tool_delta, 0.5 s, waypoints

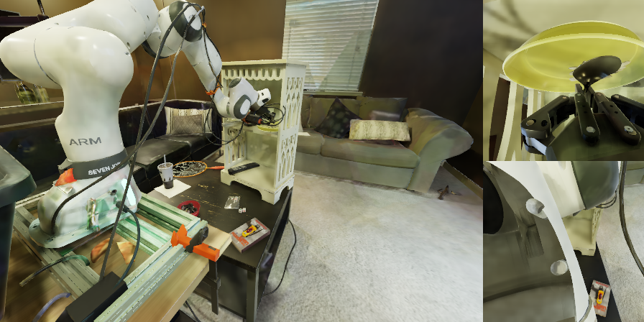R 178 236 1099, 61 61 50, -63 0 78, 7. Camera 674, 0 41 91, 100 0 0

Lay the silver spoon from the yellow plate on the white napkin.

R592485319493508492493
